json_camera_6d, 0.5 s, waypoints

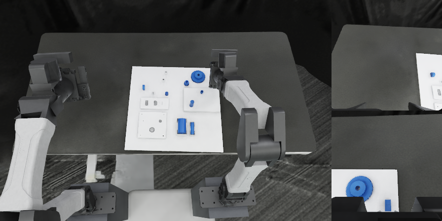R 207 -117 984, 1 -32 95, 100 2 0, 23. L -293 -65 771, -4 -41 91, 100 -6 2, 74. Camera 909, 1 -39 -92
{"right": {"position": [0.207, -0.117, 0.984], "rotation": [0.022, -0.947, -0.320, 1.000, 0.022, 0.001], "gripper": 0.023}, "left": {"position": [-0.293, -0.065, 0.771], "rotation": [-0.043, -0.908, -0.416, 0.998, -0.057, 0.020], "gripper": 0.074}}

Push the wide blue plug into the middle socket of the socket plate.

{"right": {"position": [0.210, -0.125, 1.011], "rotation": [0.024, -0.961, -0.277, 1.000, 0.026, -0.001], "gripper": 0.023}, "left": {"position": [-0.293, -0.065, 0.771], "rotation": [-0.044, -0.909, -0.415, 0.998, -0.057, 0.021], "gripper": 0.073}}
